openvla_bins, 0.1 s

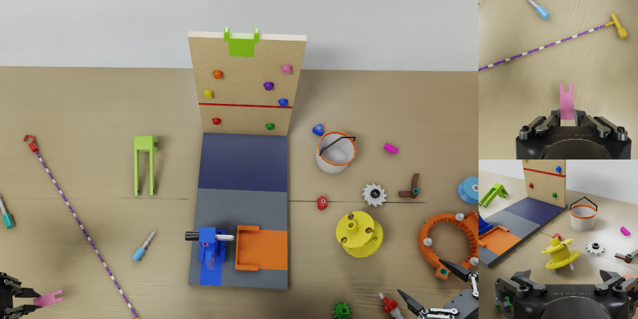R 339 217 757, -44 -36 82, 85 -46 25, 103. L -411 289 812, 24 36 90, 30 85 -43, 21. Camera 913, 0 -45 -90

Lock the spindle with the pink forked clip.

128 128 128 128 128 128 255 128 129 129 128 128 128 0
